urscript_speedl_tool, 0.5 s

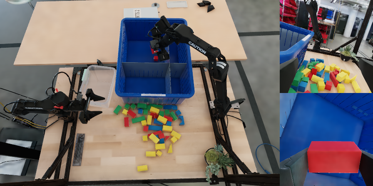R 78 785 682, -44 84 32, -27 -46 85, 55. L -207 792 318, 100 -5 -1, -2 -23 -97, 80. Camera 1026, -1 90 44, 100 1 0

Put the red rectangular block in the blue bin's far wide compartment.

speedl(in_tool([-0.101, -0.001, 0.248, 0.05, -0.37, 0.01]), a=5) # right
rq_move(131) # right
speedl(in_tool([0.000, 0.000, 0.000, 0.00, 0.00, 0.00]), a=5) # left
rq_move(0) # left
